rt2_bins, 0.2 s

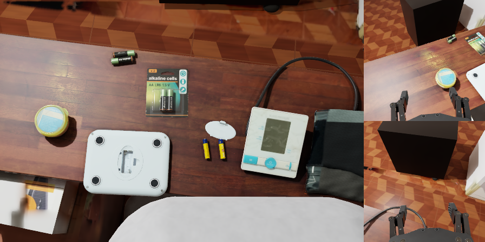R 466 -328 186, 78 20 -59, 24 -97 0, 72. L 266 426 185, 76 -33 -56, -40 -92 0, 72. Camera 116 43 878, 25 1 -97, 3 -100 0

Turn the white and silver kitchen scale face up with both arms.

0 128 128 128 128 128 128 0 127 123 123 128 126 130 0
